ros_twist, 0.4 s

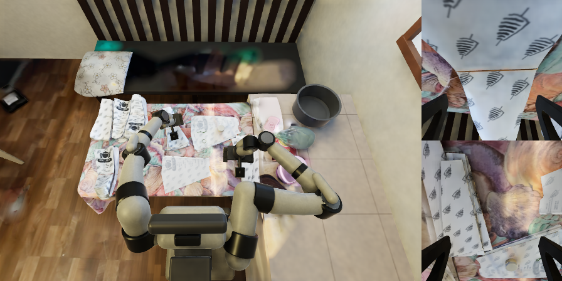R 307 -187 185, -1 1 -100, 5 100 1, 89. L 597 159 31, 36 9 -93, -25 97 0, 89. Camera -33 -41 1143, 42 -2 -91, -2 -100 2

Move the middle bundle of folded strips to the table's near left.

right_twist: {linear: {x: 0.000, y: 0.000, z: 0.000}, angular: {x: 0.00, y: 0.00, z: 0.00}}
right_gripper: {position: 0.089}
left_twist: {linear: {x: 0.017, y: -0.004, z: -0.053}, angular: {x: 0.00, y: 0.02, z: 0.09}}
left_gripper: {position: 0.090}
